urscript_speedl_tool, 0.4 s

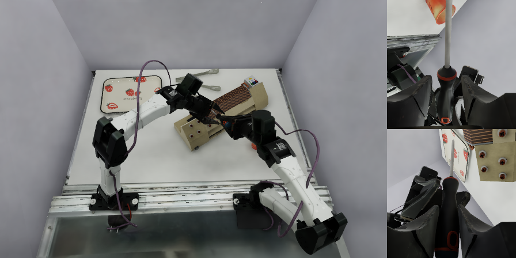R 142 702 449, -40 50 77, 2 85 -53, 26. L 122 720 477, 73 67 11, 44 -59 67, 36. Camera 958, 2 86 50, 100 -3 0

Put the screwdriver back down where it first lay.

speedl(in_tool([0.000, 0.000, 0.000, 0.00, 0.00, 0.00]), a=5) # right
rq_move(255) # right
speedl(in_tool([0.000, -0.002, 0.001, 0.01, 0.00, 0.00]), a=5) # left
rq_move(162) # left
